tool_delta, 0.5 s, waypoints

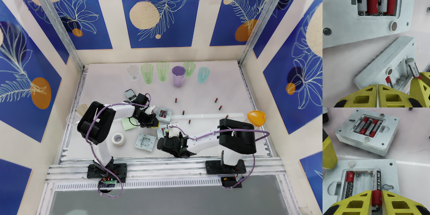R 41 923 397, -17 58 80, 98 4 18, 9. L -33 933 435, 66 74 -12, 73 -67 -15, 0. Camera 971, -1 86 52, 100 1 0

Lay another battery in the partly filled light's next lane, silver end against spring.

R513488494504505508491 L493491502505497497500
